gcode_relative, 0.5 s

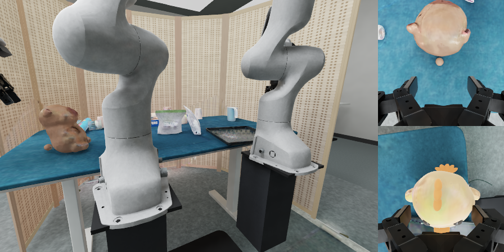R 262 -562 168, 0 0 -100, -100 5 -1, 85. L 336 596 203, 6 -42 -90, -99 -14 0, 70. Camera -437 277 251, 89 -39 -22, -40 -92 1

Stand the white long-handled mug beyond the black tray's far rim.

T1 G91 G1 X-0.3 Y-0.1 Z38.5 A0.1 B-0.1 C0.1 S85.0
T2 G91 G1 X0.0 Y0.0 Z0.0 A0.0 B0.0 C0.0 S70.0
